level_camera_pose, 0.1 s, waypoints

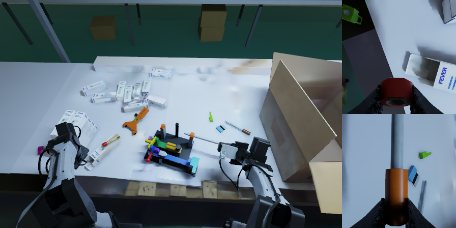R 269 755 402, -27 61 74, 23 -71 67, 20. L -427 743 321, -34 93 12, 39 3 92, 27. Camera 872, -1 78 62, 100 1 0
R567689351473561574523429567020 L393686330466593512539503592027

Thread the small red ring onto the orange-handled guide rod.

R567689351472561574523429567000 L396688341451585522553509584000
